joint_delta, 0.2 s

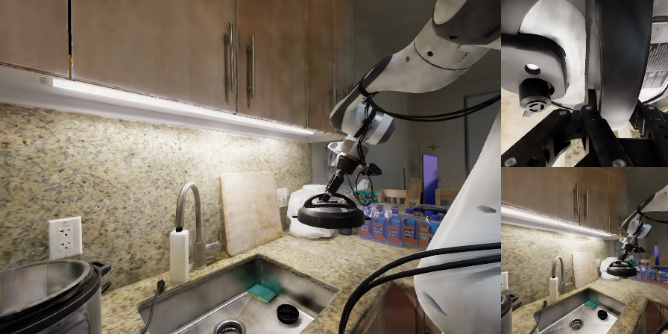R joints -16 -18 -38 -127 21 116 -88, 356 -349 290, 42 23 -88, -45 89 2, 28. Camera 52 377 407, 68 -73 0, -73 -68 -1

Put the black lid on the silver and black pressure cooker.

R489384609410471555652472
